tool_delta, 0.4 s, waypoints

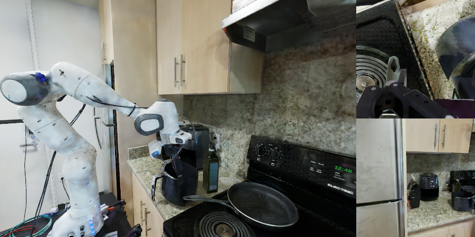R 1 353 621, 16 99 4, -22 0 97, 87. Camera 558, 0 14 99, 100 0 0

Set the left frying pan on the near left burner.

R449427518503496513499
